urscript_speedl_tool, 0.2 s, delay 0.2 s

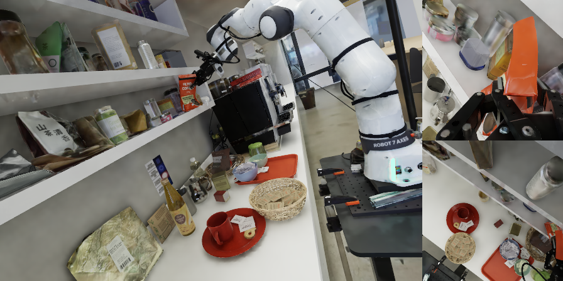R -97 -90 1175, -92 36 -15, -33 -52 79, 44. Camera 530, -8 20 98, 93 37 0

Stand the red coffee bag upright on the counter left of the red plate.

speedl(in_tool([-0.001, 0.001, -0.001, -0.01, 0.02, 0.01]), a=5)
rq_move(254)
